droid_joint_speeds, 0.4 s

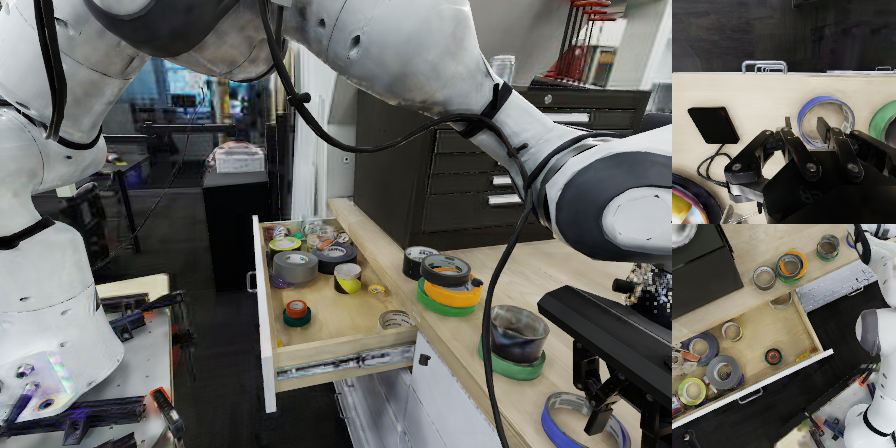R joints -35 48 -6 -76 6 124 -31, 568 -470 36, -2 1 -100, 21 98 1, 38. Camera 181 -546 380, 43 83 -36, 89 -45 2

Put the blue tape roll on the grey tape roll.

[0.00, 0.00, 0.00, -0.01, 0.00, 0.01, 0.00, 0.58]
